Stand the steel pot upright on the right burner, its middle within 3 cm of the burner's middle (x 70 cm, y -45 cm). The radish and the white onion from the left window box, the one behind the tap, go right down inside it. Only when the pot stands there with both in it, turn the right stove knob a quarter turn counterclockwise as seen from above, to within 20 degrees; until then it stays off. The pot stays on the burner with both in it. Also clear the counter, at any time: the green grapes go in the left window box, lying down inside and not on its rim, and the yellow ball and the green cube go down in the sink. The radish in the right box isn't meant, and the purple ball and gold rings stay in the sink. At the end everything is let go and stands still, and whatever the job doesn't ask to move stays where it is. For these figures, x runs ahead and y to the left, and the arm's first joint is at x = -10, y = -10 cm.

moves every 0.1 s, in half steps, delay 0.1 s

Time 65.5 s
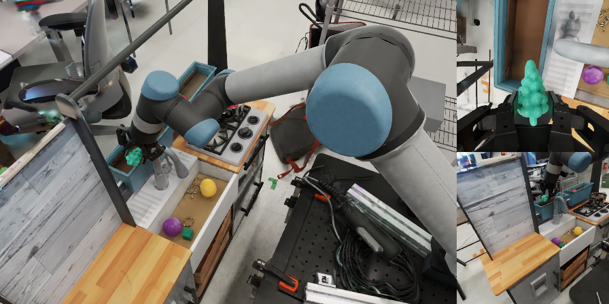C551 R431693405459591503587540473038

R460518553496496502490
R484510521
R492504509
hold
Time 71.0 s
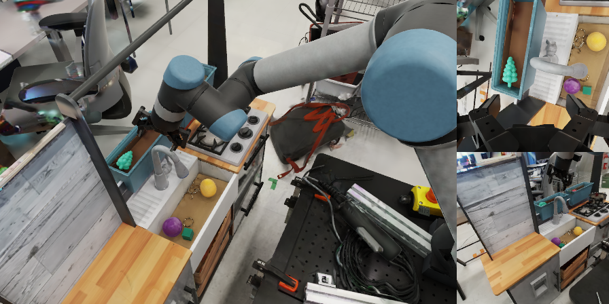C551 R452676401463591517589540477084

hold
hold
hold
hold
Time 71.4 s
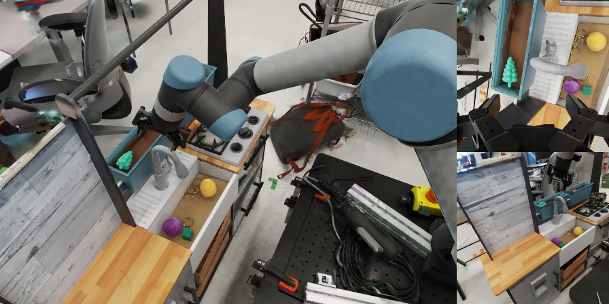C551 R452676401463591517589540477084

done
